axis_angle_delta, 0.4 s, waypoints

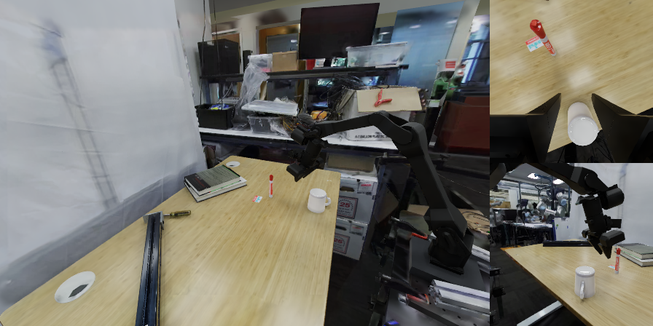R 475 -106 127, 30 -7 -95, -21 -98 1, 48. Camera 181 636 545, 58 -71 -40, -78 -62 -4

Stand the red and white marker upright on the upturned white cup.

position: 8.0 2.7 -0.1; rotation: -0.18 -0.97 0.17 26.3; gripper: 4.9
